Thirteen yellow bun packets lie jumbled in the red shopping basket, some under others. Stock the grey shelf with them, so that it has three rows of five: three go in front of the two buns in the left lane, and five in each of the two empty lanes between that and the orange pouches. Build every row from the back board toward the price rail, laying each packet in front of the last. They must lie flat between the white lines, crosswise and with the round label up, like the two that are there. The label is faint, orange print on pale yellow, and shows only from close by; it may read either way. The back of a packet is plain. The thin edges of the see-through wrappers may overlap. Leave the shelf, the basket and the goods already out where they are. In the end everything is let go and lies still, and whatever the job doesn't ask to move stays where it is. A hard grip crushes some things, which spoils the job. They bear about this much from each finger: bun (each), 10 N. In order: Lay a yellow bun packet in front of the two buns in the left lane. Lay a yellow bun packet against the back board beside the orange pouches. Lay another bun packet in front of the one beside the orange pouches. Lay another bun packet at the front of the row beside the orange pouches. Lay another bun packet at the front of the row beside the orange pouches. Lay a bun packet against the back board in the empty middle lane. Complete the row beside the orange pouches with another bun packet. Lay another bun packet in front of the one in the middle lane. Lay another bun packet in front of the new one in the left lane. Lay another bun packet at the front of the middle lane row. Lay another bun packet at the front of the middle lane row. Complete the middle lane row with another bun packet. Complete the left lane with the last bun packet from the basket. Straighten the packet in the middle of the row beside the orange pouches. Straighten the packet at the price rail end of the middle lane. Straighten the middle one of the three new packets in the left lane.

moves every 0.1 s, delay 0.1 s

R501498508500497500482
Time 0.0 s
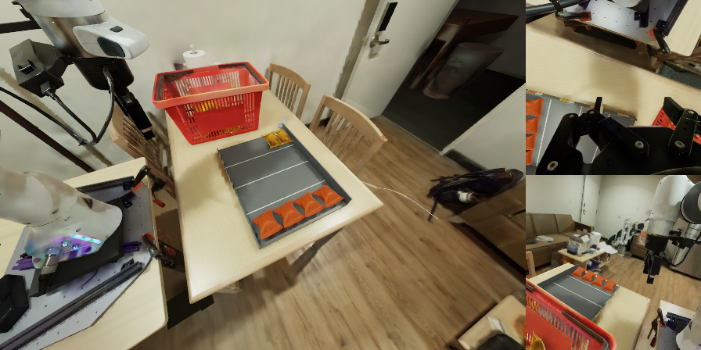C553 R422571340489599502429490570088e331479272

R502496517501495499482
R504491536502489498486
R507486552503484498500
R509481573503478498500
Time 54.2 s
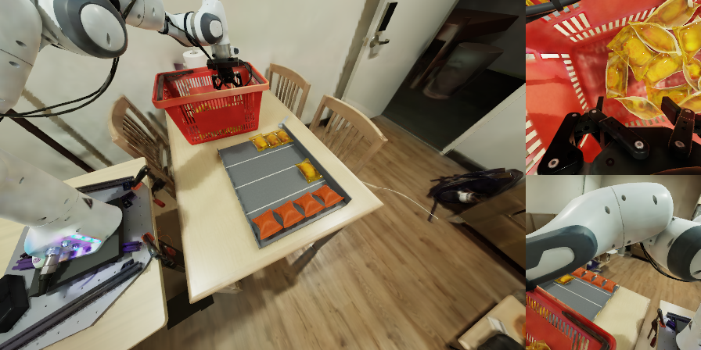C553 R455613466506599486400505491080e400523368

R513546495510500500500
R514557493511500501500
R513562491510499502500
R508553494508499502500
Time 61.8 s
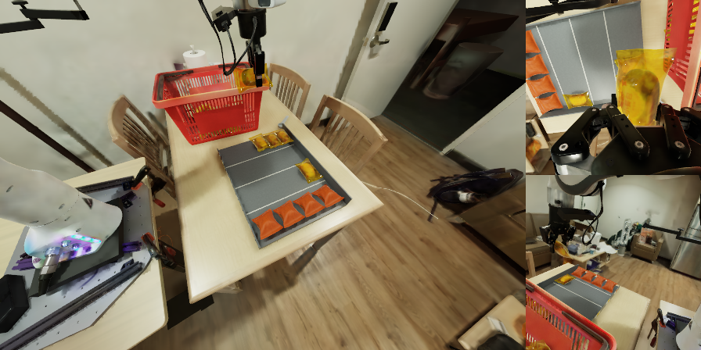C553 R495565398505600499472502596049e396478327

R533565454504542504500
R535569456504542504500
R537570456503542504500
R538569455503542503500
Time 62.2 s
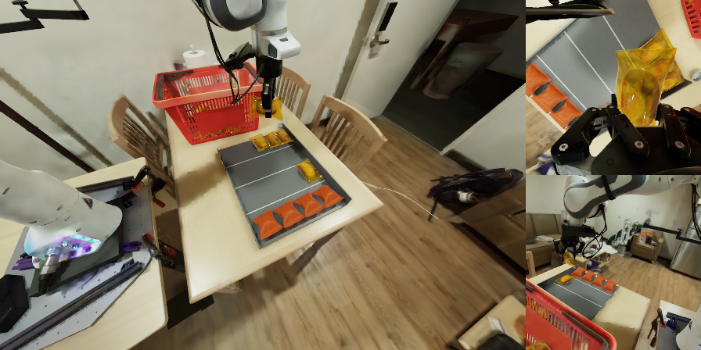C553 R507586380502600500520499598049e403482328

R540568456503543503500
R541567456502543503500
R542567456502543503500
R545567459501541502500
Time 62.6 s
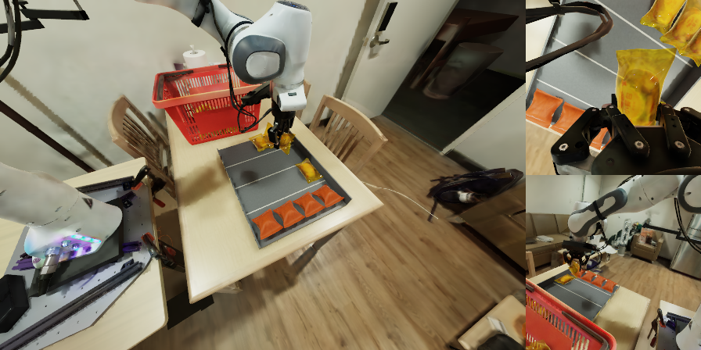C553 R517607364500600501560499580049e413490330

R546568461501540502500
R539566472501531501500
R532564482501523501500
R522553494501513500500
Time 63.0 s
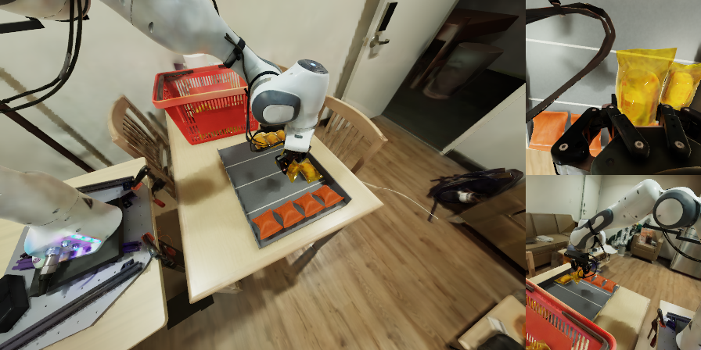C553 R526628350498600501585501553049e424503332

R515541504501507500500
R511529509502504499500
R509521511503502499500
R508512509503502499500
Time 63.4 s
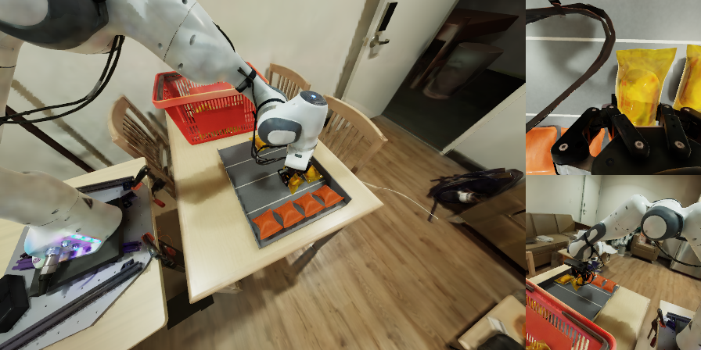C553 R529641348498600500589502546049e430512334

R507505507503501500500
R506501506503501500500
R506499506503501500500
R505500505503501500500
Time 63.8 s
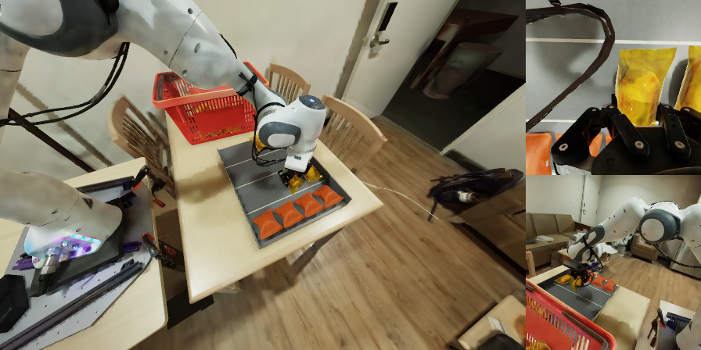C553 R530644348499600500589501546049e431514335

R504500506
R503500505
R502500503
hold
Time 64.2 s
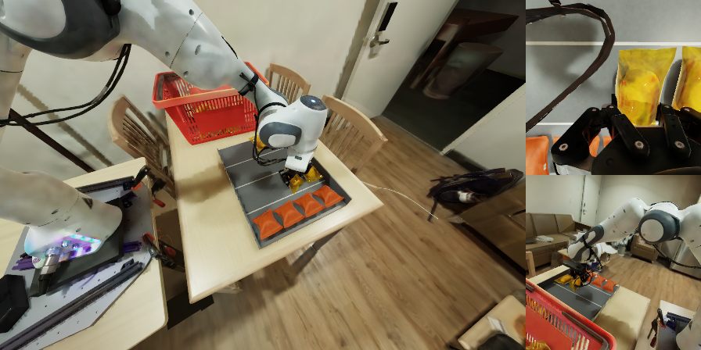C553 R531644350499600502590500544049e431515335

hold
hold
hold
hold
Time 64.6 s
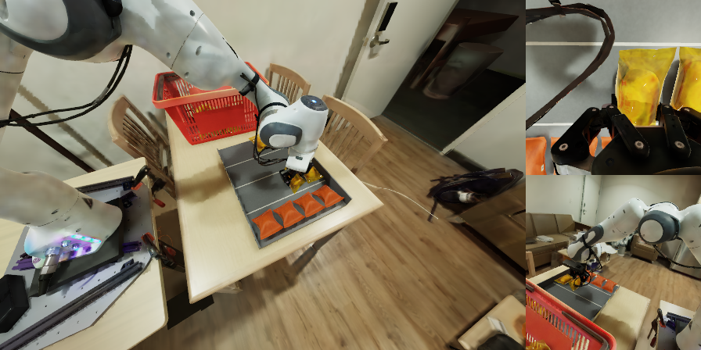C553 R531644350499600502589500545049e431515335

hold
R498500499500500501525
R499500499500500501525
R499496499500500500522
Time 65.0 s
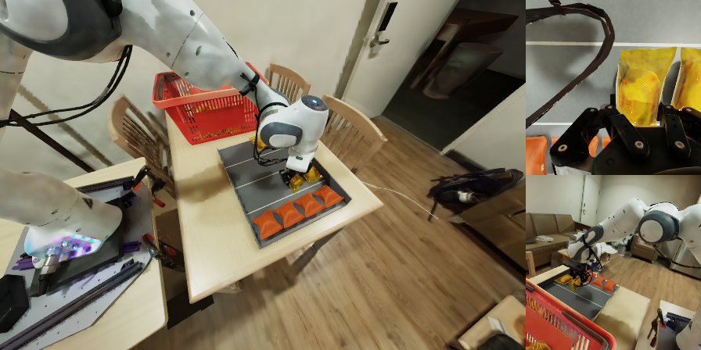C553 R531644350498600503589500545057e431515335

R500492500500500500513
R501470500502500496500
R500448501504500492500
R507451508504501490500
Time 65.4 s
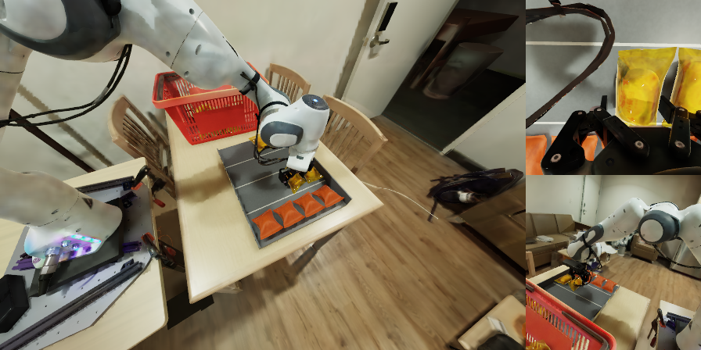C553 R532642350499600503589499546074e431514334

R510462514504501490500
R512484520504501491500
R515503523503500492500
R512514518502500494500
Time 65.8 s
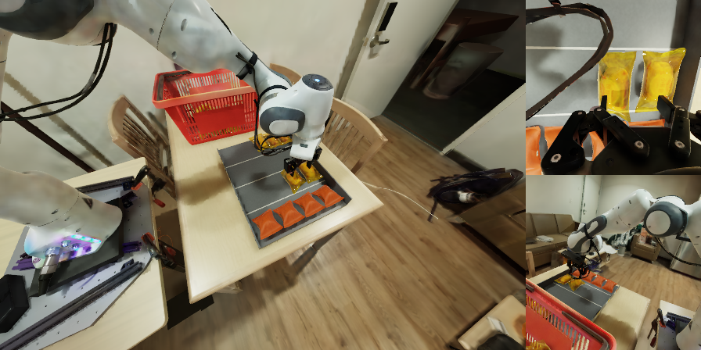C553 R537631355508599508589489545074e429509333

R511518511500500495500
R515515508499501496500
R519511507499501497500
R521512508
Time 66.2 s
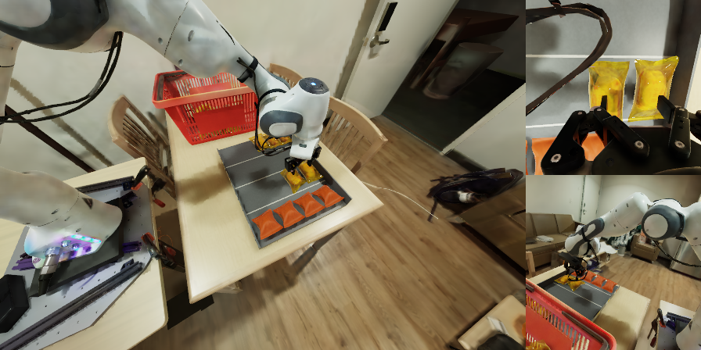C553 R539634359510599510588486545074e430512334

R521515508
R520517508
R520517508
R517513507
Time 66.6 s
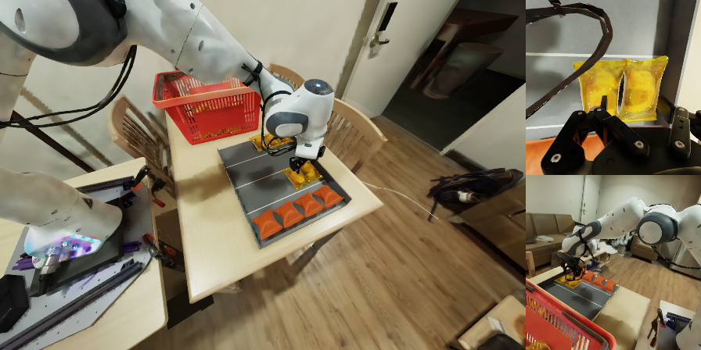C553 R544635361511599510588485546074e432517335

R515511506
R509505503
R504499501
R499485498
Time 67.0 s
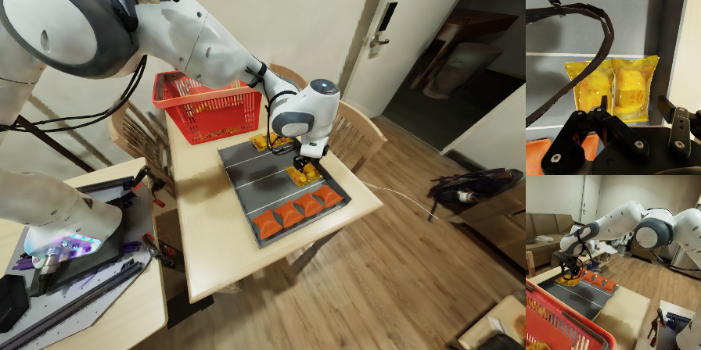C553 R548635363512599511587485546074e434521335

R496472496
R487458489
R478446481
R466451472498502501500
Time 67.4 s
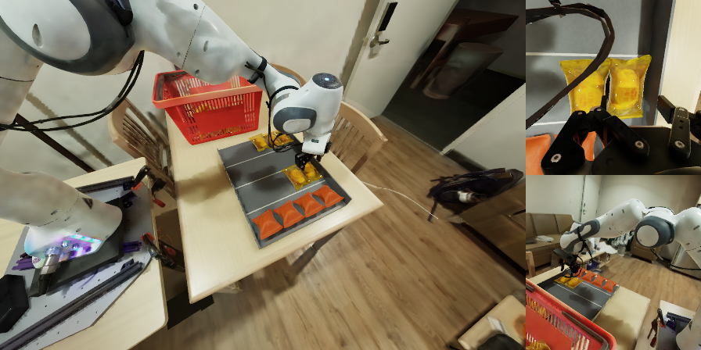C553 R549630363513599511588483545074e433518334

R456460467497501501500
R459475473497500501500
R467486480497500501500
R477493487497500499500
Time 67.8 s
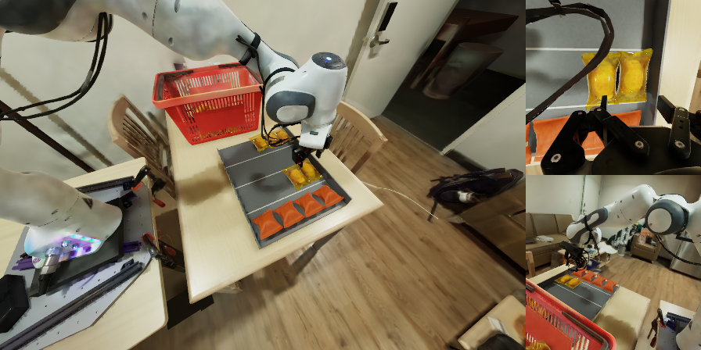C553 R543620357511599512588484544074e428507332

R484496491496500499500
R489497492496500498500
R491496493496500498500
R491496494497500499500
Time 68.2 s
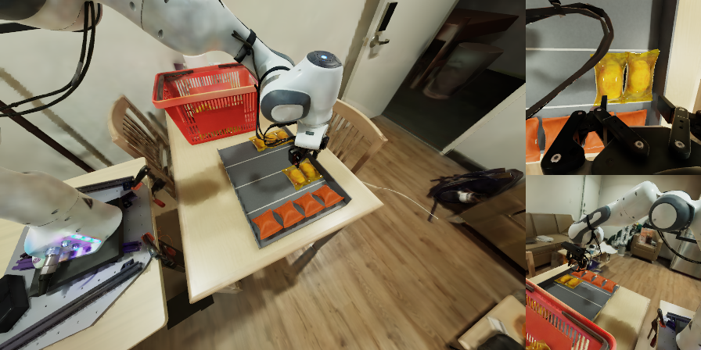C553 R540619356511599512588485544074e426504331

R492498494
R494500495
R497502496
R500502498
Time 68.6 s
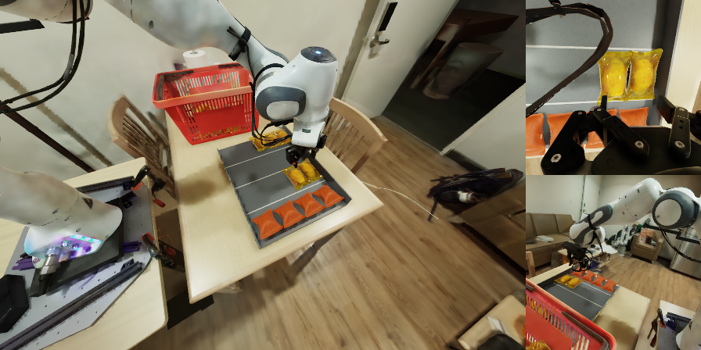C553 R538618354512599509588485546074e424502332

R501502500
R502501501
R503501502
R503501502
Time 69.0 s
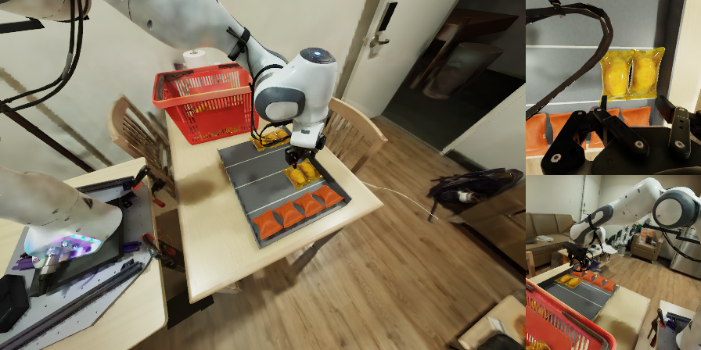C553 R538618354512599509588485545074e424501331

R503501502
R503501502
R503501501
R503501501
R503501501
R497497506499498499500
R491494511499495500500
R478485522498490500500
R466476530497485500500
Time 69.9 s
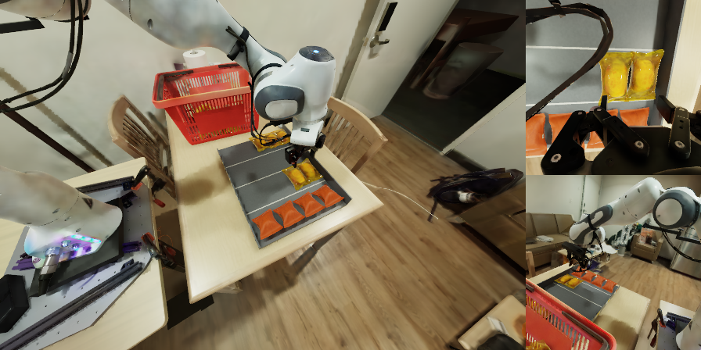C553 R537618356512599508587485547074e423501332

R450465540496479501500
R435457545495475502500
R425452547494471503500
R420450547494470503500
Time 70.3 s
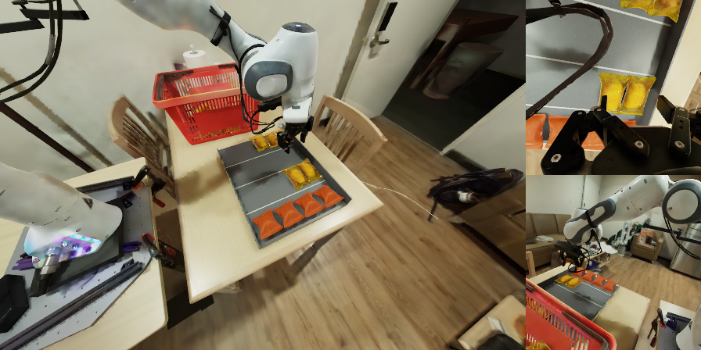C553 R528609370512599505577487563074e416495335

R419450544494469504500
R420452543494469505500
R421453542494469505500
R423454542495469505500
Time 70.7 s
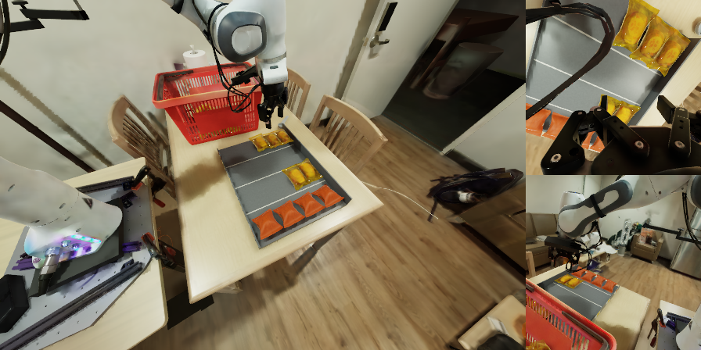C553 R509595387510599501556494583074e403485334

R423456543495468505500
R423458543495468506500
R420465542494467506500
R420470542494467506500
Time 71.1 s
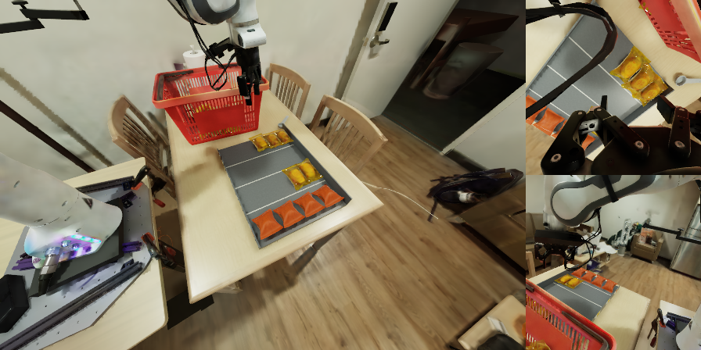C553 R491583402508600499533499594074e395480332

R418478542494467506500
R418484542494467506500
R418492541494467506500
R418498540494467506500
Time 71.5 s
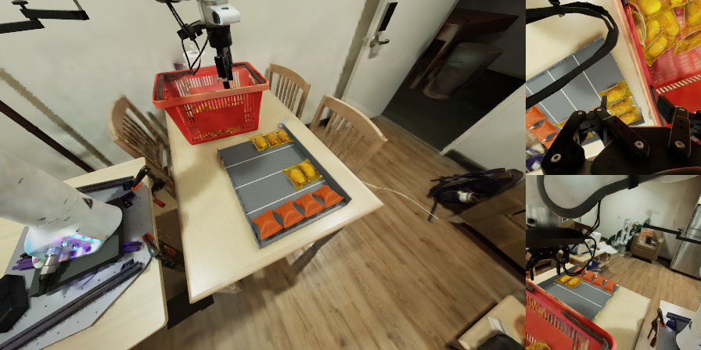C553 R463576419504600495499506600074e387477332

R422508543494466507500
R427516546494466507500
R439530553495466507500
R450543559494466508500
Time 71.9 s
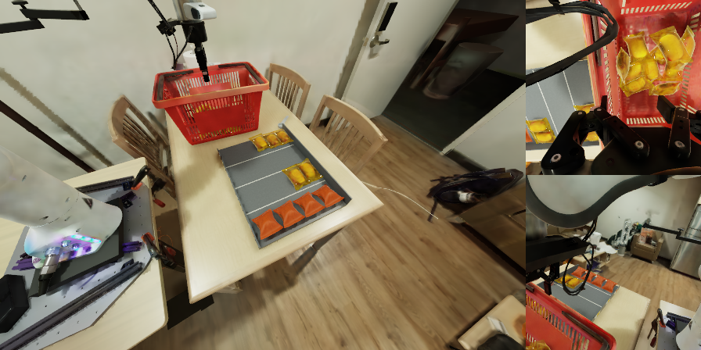C553 R439577433501600491467509594074e384479337

R463554562494467508500
R473561564494468508500
R482557559495472507500
R486551554496475507500
